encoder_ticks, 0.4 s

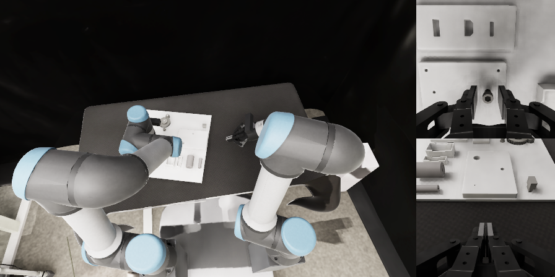R joints -203 -74 133 -136 -39 -107, 479 -103 70, 18 77 -62, 98 -22 0, 1. L joints -194 -77 126 -139 -90 -2, 473 266 45, 0 0 -100, -22 -98 0, 25. Camera -118 43 1085, 51 -3 -86, -10 -99 -2
-265,1201,3562,501,1599,832,1,-163,1169,3478,471,1021,2030,25

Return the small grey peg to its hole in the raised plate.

-265,1201,3562,501,1599,832,0,-163,1169,3480,471,1021,2030,25
